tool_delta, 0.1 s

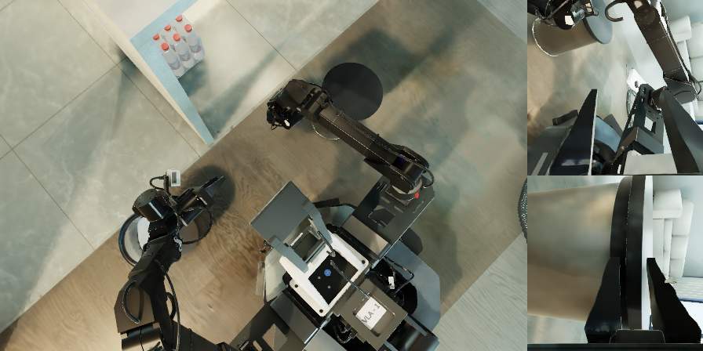R 216 1101 469, 74 24 63, 27 -96 4, 15. L -113 812 117, 65 28 71, 49 -86 -11, 42. Camera 1405, 0 99 15, 100 0 0

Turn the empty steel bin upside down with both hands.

R483491502502496494485 L500500500500500500499
